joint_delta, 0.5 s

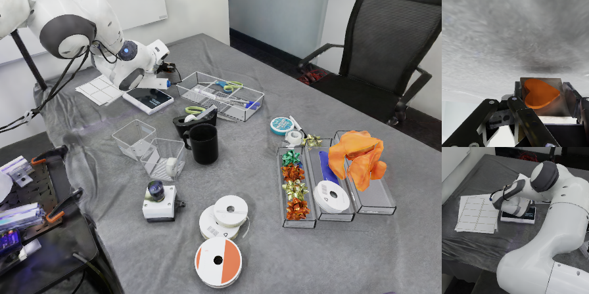R joints -3 73 33 -93 -9 205 -38, 706 376 33, 58 55 -61, -68 73 2, 50. Camera 266 -727 611, 39 62 -68, 82 -58 -6

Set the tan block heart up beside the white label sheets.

R506504496502504509489460
